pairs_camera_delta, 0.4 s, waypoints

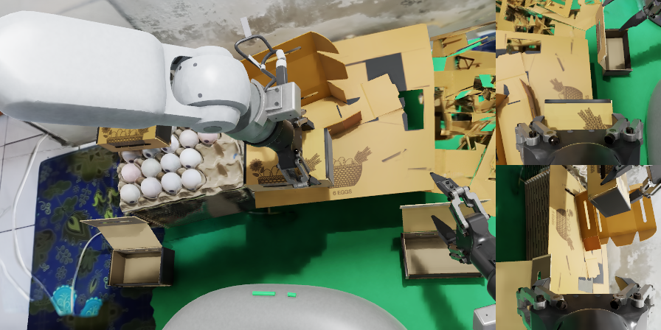R 304 52 704, -22 -54 81, -28 -76 -58, 96. L 121 -11 753, 56 27 78, 0 95 -32, 88. Camera 1006, -32 -33 -89

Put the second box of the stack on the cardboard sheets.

R: position x=+0 y=+0 z=+0 grip=+1 | L: position x=+76 y=+13 z=+27 rotation rx=-0.1 ry=-0.5 rz=-1.5 grip=-3
